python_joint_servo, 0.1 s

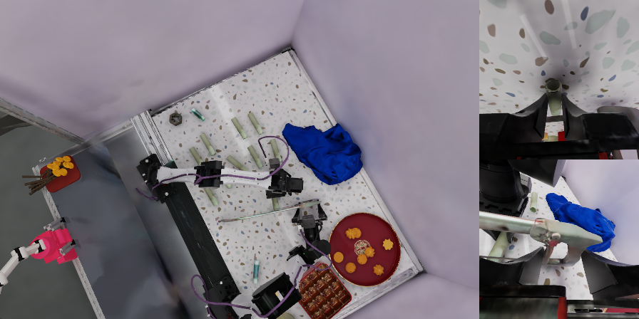R joints 4 119 57 51 -59 -31, 474 -137 102, 45 89 -10, 85 -39 36, 72. L joints -37 148 136 -77 -2 -104, 386 -31 20, 3 1 -100, 91 -40 2, 25. Camera 219 -13 1434, 9 13 -99, 84 -54 0
right.servo_j([0.066, 2.077, 0.995, 0.892, -1.031, -0.534])
right.gripper.move(0.072)
left.servo_j([-0.654, 2.591, 2.379, -1.341, -0.026, -1.809])
left.gripper.move(0.025)

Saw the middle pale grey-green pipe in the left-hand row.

right.servo_j([-0.001, 2.182, 1.186, 0.764, -1.025, -0.622])
right.gripper.move(0.030)
left.servo_j([-0.663, 2.602, 2.378, -1.336, -0.012, -1.807])
left.gripper.move(0.000)
